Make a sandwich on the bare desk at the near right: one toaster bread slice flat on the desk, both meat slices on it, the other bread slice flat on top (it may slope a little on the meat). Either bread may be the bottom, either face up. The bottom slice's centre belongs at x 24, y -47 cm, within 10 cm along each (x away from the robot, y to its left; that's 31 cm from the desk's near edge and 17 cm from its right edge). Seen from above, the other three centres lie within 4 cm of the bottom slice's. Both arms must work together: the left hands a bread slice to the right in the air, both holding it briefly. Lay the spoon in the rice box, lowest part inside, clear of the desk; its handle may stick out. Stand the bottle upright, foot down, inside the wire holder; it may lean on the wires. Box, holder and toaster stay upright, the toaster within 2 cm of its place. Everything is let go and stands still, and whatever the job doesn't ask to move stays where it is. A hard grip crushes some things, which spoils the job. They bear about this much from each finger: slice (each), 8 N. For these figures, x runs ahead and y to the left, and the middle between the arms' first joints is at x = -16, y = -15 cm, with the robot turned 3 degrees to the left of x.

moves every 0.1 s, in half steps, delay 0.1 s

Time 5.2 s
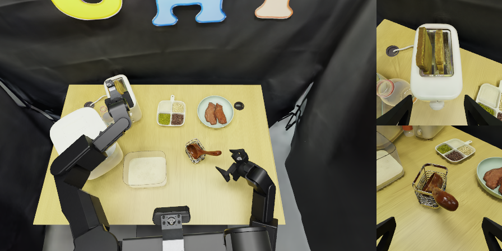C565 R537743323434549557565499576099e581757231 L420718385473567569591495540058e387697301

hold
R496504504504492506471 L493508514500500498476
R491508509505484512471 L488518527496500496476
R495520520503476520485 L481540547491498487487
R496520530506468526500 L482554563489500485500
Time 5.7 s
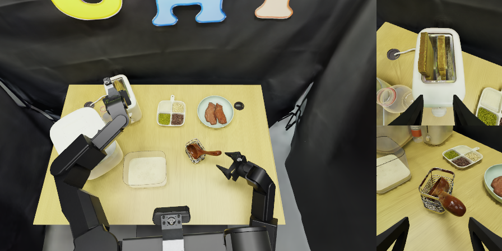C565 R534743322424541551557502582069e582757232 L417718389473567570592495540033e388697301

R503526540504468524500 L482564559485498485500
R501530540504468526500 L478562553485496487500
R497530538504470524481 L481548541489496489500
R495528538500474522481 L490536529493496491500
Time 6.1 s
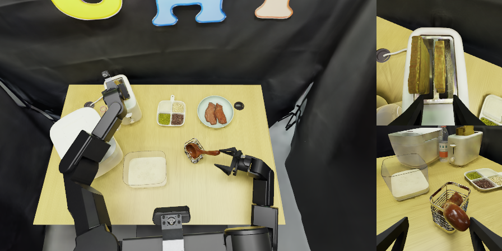C565 R530747326407519530532505595065e585755243 L413728401478573564591492540033e392700304

R490518531499484512491 L501516520497500492500
R484512527 L507506515499500492500
R483500515 L511500509
R481496511e499498512 L516502505
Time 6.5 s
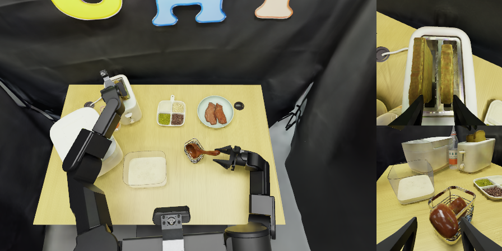C565 R528751330403511521522508597049e584755252 L409731404478575562590491542033e395700305

R491494509e507494511 L520500503
R502492506 L518500503
R507490509504500496460 L518500503
R507488509506500498460 L518500503
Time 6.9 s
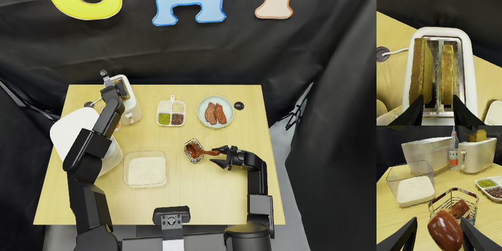C565 R525752330403510520521509597042e583755252 L410731404479576562590491542033e395700305

R505490508506500496466 L514500503
R507490511504500496477 L508500503
R506492506502500498477 L502500500
R506496502502500498478
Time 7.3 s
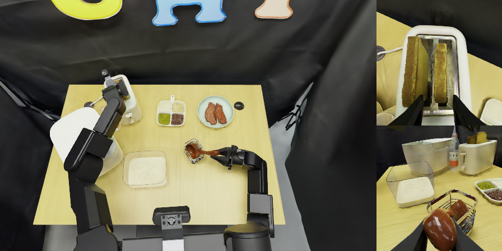C565 R525750331403510520521508597023e583755253 L412731405481576562591489541033e396700306

hold
hold
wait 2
R506486498 L501510510
R508472495 L501520520502502498500
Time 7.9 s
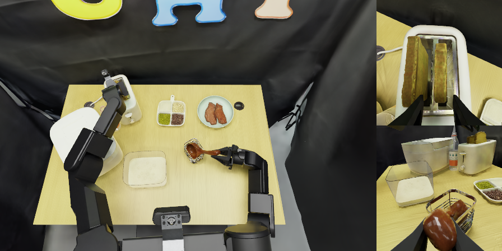C565 R526750331403511520521508597023e584754253 L412731405481576563591489541033e396700306

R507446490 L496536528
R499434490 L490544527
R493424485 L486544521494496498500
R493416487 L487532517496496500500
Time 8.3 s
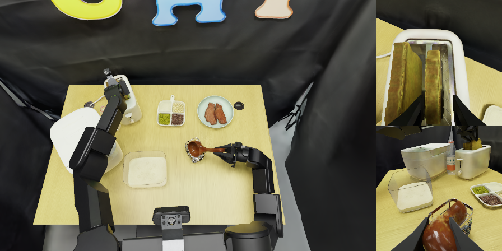C565 R528740332403510522523509597015e591750254 L412737411483575564591488539033e400701308

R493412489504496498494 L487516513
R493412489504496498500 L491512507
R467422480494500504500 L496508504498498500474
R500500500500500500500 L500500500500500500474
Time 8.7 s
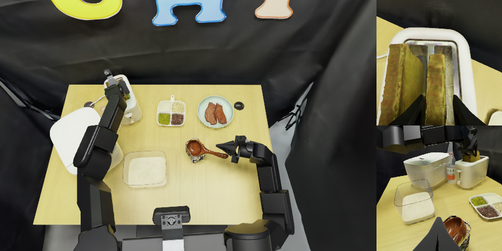C565 R528723333403510524525511596000e598744256 L410741413482575563591488540026e403700309

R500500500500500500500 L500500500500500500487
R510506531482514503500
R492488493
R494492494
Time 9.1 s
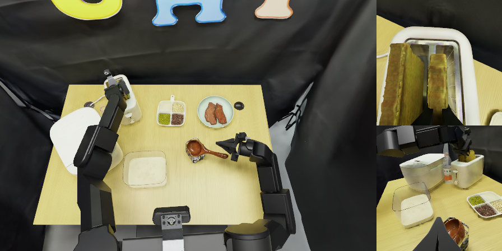C565 R527722334404511526527513595000e599743257 L410741413482576563591488541005e403700309

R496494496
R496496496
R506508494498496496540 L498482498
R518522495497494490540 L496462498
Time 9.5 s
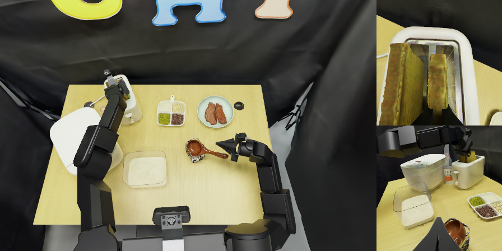C565 R527722333404511525526513596005e600742257 L410741413482576562591488541005e403700309

R542550499492490475540 L494436500
R560574504486488467539 L486416501
R572586507483490463526 L482410501504500504500
R574588507480490465511 L486416499504502506500
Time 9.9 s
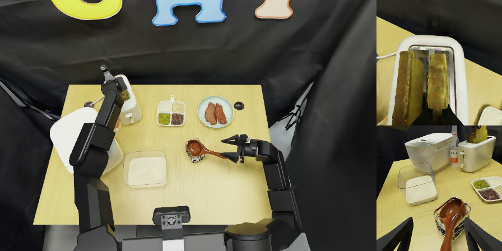C565 R535731331406529515519512597064e607735259 L410730412484577561590486541005e401696310

R564578504482490469500 L490432499504502506500
R556566506486494473500 L488444499504500506500
R540548503489496481500 L488464499504500506500
R530536502491498487500 L488474499503500508500
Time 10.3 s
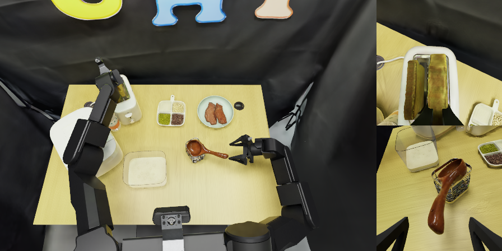C565 R546744331413549505515516598069e613726262 L409719412485577562590485540005e399690310

R520524501495498492500 L488486497501500508500
R516518503494500494500 L488488499501500508500
R510512503 L488488501501498508500
R508506501 L488490501501498508500
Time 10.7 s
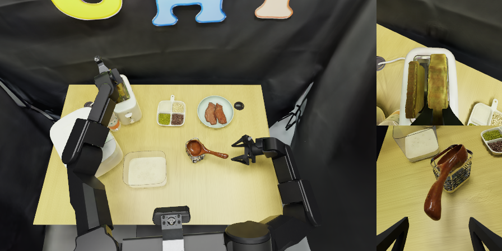C565 R549748332416554502514518597069e614724264 L409717412485577562590485540005e398689310

R506506500 L488492499502498506500
R506506500 L490494499502500506500
R506506500 L492496499
R506506500 L492496499
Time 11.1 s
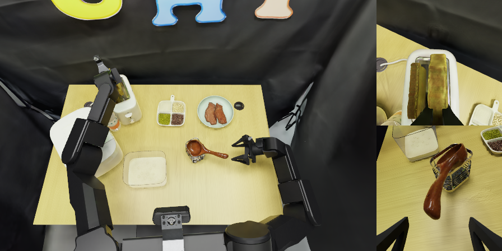C565 R549748332416554502514518597069e614723264 L408717412483576563590486541005e398689310

R506504500
hold
hold
hold
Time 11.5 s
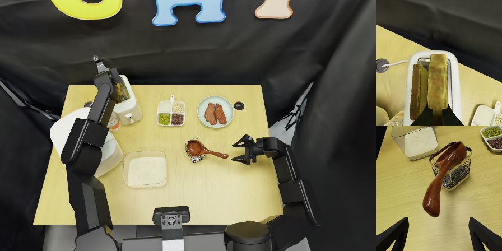C565 R550748332416554502514519597069e614723264 L408716412483576563590487541005e398689309

hold
R482506493500502496500
R465510490502506494500
R441516478504504494486
R426520475504502498486
R431516481504498502493
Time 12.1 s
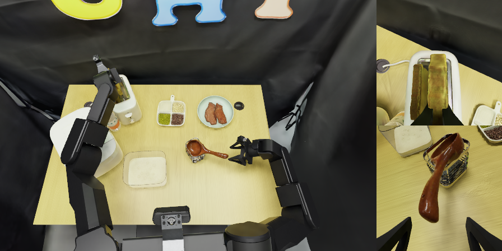C565 R545752331421561506522519596058e612727262 L407716412483576563591487540005e398689309

R449514490
R468512496
R474508496
R484504495
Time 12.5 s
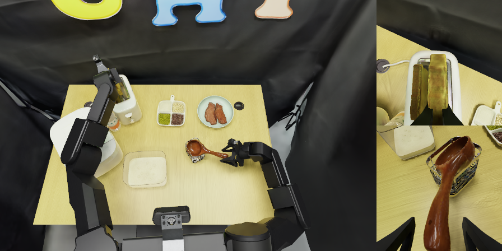C565 R537755330421560506521518596054e608733261 L407716412483576563591487540005e398689309

R486502495
R490500495502500502460
R490500495502500502460
R488502495502500502461
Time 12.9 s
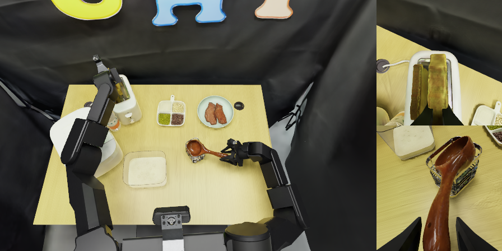C565 R537755330421560506521518596031e607733261 L407716412483576563591487540005e398689309

R488502493502500502477
R492500495500500502477
R494500496500498502477
hold
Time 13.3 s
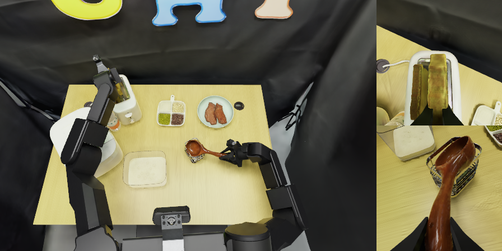C565 R536755330420560507521517596023e607734261 L407716412483576563591487540005e398689309

hold
hold
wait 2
R500494500505500492490
R500488500509500487490
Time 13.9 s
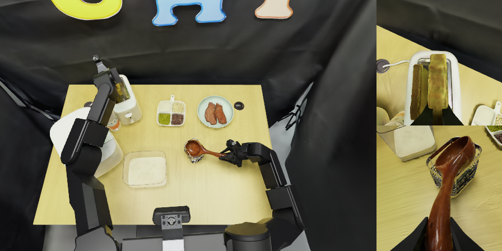C565 R535755329420560507521517596023e606734261 L407716412483576563591487540005e398689309

R498478498513500483490
R502474500515500481490
R504462500513498485490
R506454500511498487490e529460512
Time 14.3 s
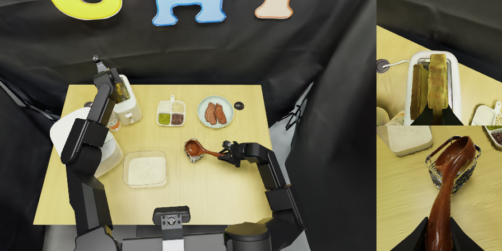C565 R534753329427567511522509597023e607733261 L407716412483576563591487540005e398689309

R510440505511500489490e539446517
R512434503509498491490
R500422498504496496490
R492412495502496496490
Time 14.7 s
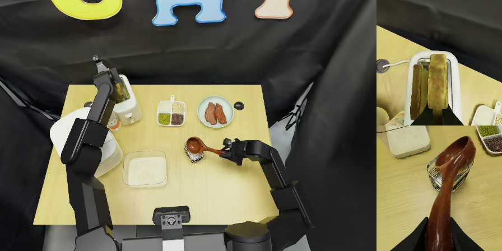C565 R535743329430570513524505597023e611727264 L407716412483576563591487540005e398689309

R453428483500494494490e517446547
R416452470494492494490e496464562
R393474452488484493490
R383476454488484499490
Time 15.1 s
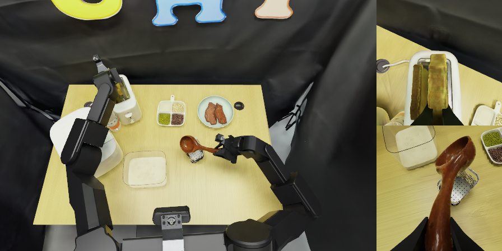C565 R524732326433573509524511597023e612720273 L407716412483576563591487540005e398689309

R375476453488484503490e440510582
R381478454488486501490e440496586
R391478456488488497490
R387480456488486499490
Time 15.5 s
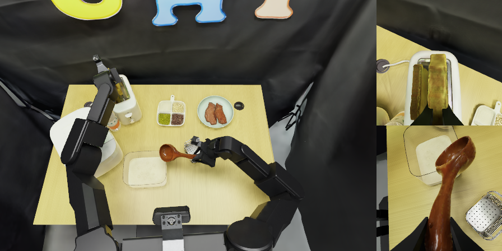C565 R501730318433574496519523596023e600723288 L407716412483576563591487540005e398689309

R403482459490486499490e427492571
R422484472494492500490e445474564
R453488485498494496490
R461490483496494498490
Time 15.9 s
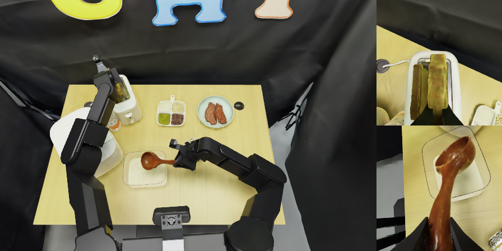C565 R483728312433573486514531594023e586723300 L407716412483576563591487540005e398689309

R475494490e490466531
R484496497e506452530
R504498506502498494490
R512502505
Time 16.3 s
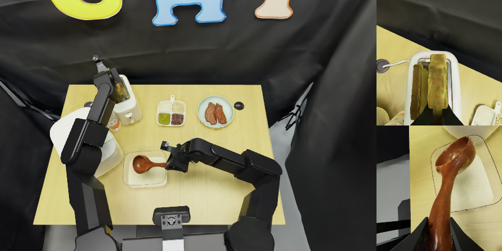C565 R476726309433572482510533594023e582720306 L407716412483576563591487540005e398689309

R512504507
R511502509
R511504509
R511502509
R508500507
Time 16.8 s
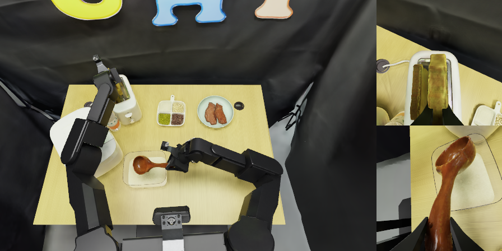C565 R477726309434573482510533594023e582719306 L407716412483576563591487540005e398689309

R504500504
hold
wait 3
R500520502
R500538502
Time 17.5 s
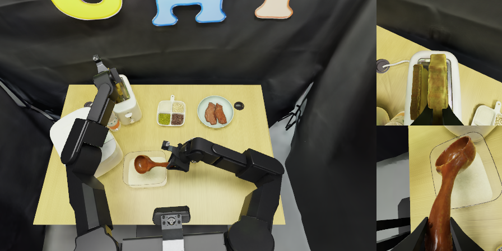C565 R478726309434573482510532594023e583718306 L407716412483576563591487540005e398689309

R500574504
R500602502e512528473
R502610500494504498490e510530473
R506602504
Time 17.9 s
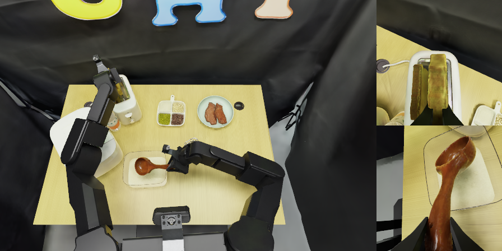C565 R477739310433572483509531595023e584721303 L407716412483576563591487540005e398689309

R502578500
R502562498
R500536498
R500528496
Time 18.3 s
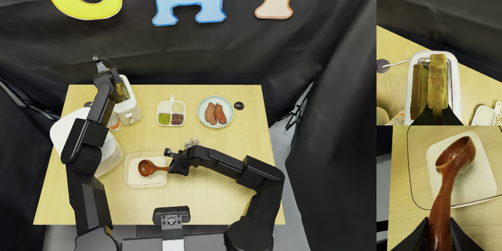C565 R477752311434573483511532594023e585725300 L407716412483576563591487540005e398689309

R500516494500500500525
R500512494498500498525
R500508494498500500522
R498508494
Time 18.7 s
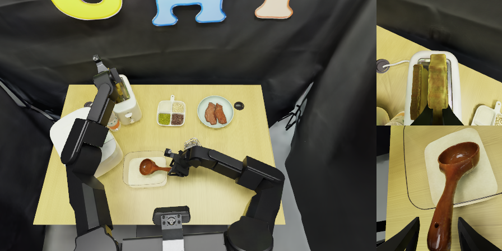C565 R477754312434573483511532594045e585726300 L407716412483576563591487540005e398689309

R500510494
R500510494
R500506496
hold
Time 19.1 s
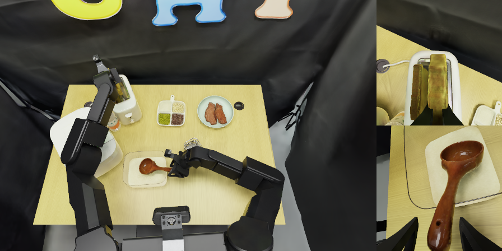C565 R477755311434573482511533594047e585726299 L407716412483576563591487540005e398689309

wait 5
R508486505 L513492491498502498500
R517470509 L523484482498504496500
R535438518504500500500 L544466467497510490500
R546406531510502501500 L561458452493514485500
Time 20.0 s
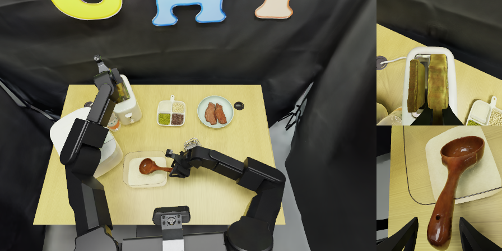C565 R480754311435573481512535593047e587725299 L411714409486578561591486539005e396688309

R531402540538516505500 L584456446493520479500
R515420539560528506500 L604460441492526473500
R503428510560524508500e509516481 L619472438490530467500
R500434506560524506500e495530480 L617478436488530465500
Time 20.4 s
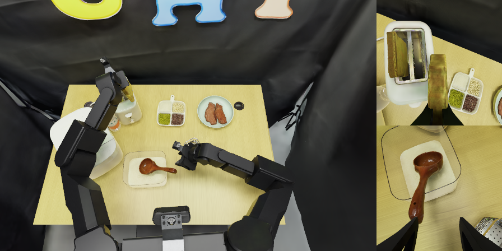C565 R487740323435575515529505596047e593719298 L427707398505583556593475529005e393688307

R496440502556524508500 L615490434484530465500e496500498
R490438501558522508500 L619500432482530465500e502500500
R484446497556522506500 L607494433486528473500
R484454497552522506500 L615486432486528467500
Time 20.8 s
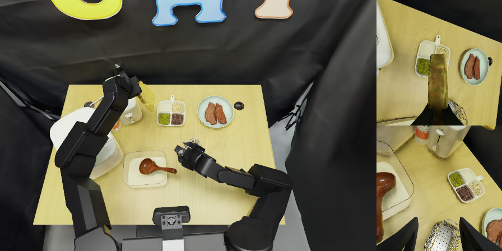C565 R490728331445554564552463577047e591725295 L449704385534583543589456514005e393689307

R486456503552522506500 L621490434484528467500
R489458509552524506500e450562476 L623500432482532469500e525516512
R491466511548524503500e448562472 L598498443486526473500e518506507
R494472522544528505500 L565498458491516483500
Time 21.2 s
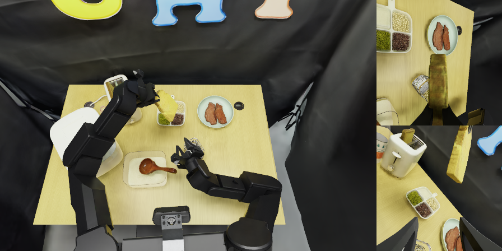C565 R491717333460518590565437542047e583735292 L471701372559577527579438504005e397692309

R498470526540526505500 L555498466489514483500
R494480522532520502500 L550498469491512485500
R495488516524514502500 L536506476493510489500e504498502
R495492514516510503500 L525506482493508491500e496492500
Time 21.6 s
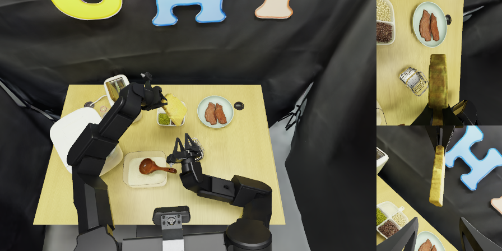C565 R492710338477489597571430509047e576742289 L479700367566572520573432500005e400693310

R493494508510506503500 L505508492
R492496503504504502500 L498496498
R494496502 L500496496
R494496500 L502500496
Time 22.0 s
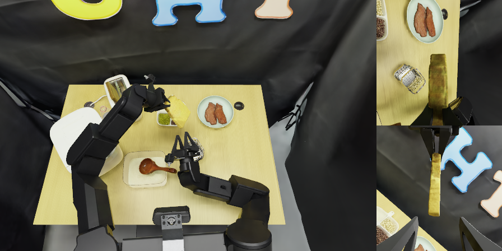C565 R492709339482482597571430501047e574743289 L481700366567572518573432500005e400693310

R496496500 L502500496
R496496500 L502500496
R496496500
R496496500
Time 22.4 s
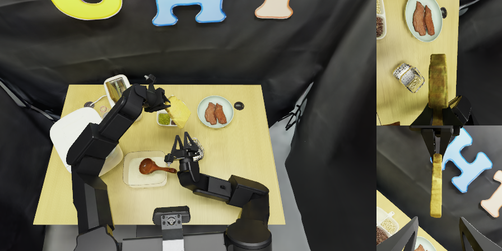C565 R491709339482482597571430501047e573743289 L482700366568571516572431500005e400693310

hold
hold
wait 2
R499500516
R498502532
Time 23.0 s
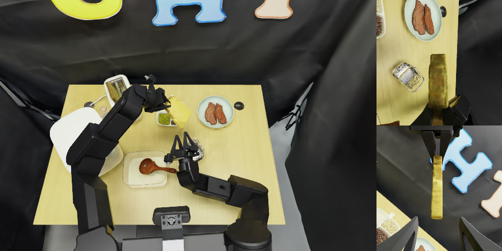C565 R491709339482482597572431501047e573743289 L482700365568571516572431500005e400693310

R496502552
R496490562
R496484554
R495488544e487492515
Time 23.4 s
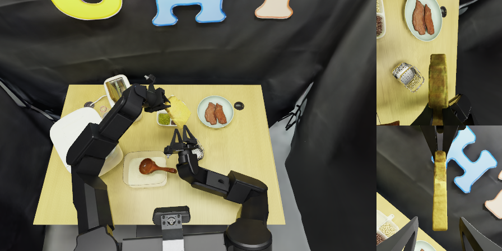C565 R490709348482483597572431501047e572742292 L482700365568571516572431500005e400693310

R494492530e489498509
R499492520
R499492510502500500460
R499490508502500500460
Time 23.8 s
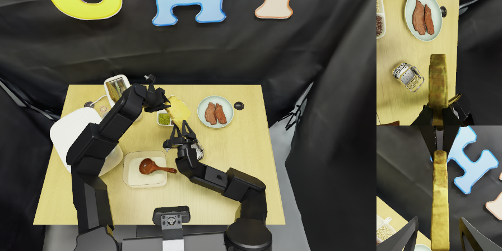C565 R489709352482483597572431501040e570741293 L482700365568571516572431500005e400693310

R500492506502500500476
R500492504
R500492504
R500492504
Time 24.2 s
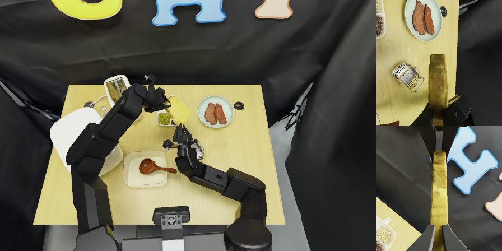C565 R489709353482482597572431501006e570741293 L482700366568571516572431500005e400692310

R500492504
R500494502
R500496502
L502504498
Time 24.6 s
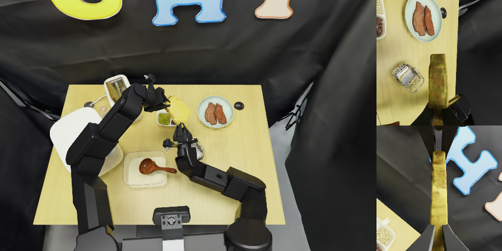C565 R489708353482482597572431500006e570741294 L481700366568571517572431500005e400692310

L502504498
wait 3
L502500498500500500534
L502500498500500500534
L502500498502500498521
R500504498
